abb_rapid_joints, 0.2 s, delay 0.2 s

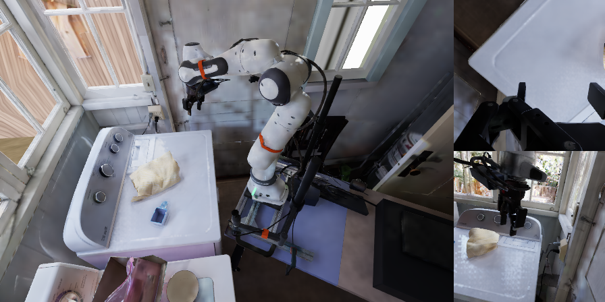R joints -4 -16 -12 -132 5 115 -7, 447 -103 270, 1 14 -99, 20 97 14, 71. Camera -124 664 1041, 29 -58 -76, -90 -44 0
MoveAbsJ [-4.2,-16.4,-11.8,-131.9,4.8,115.1,-7.3], vmax, fine, tool0;
g_MoveTo 70.8;

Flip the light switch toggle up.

MoveAbsJ [-2.2,-4.2,-2.7,-123.8,-22.6,128.7,2.6], vmax, fine, tool0;
g_MoveTo 41.9;
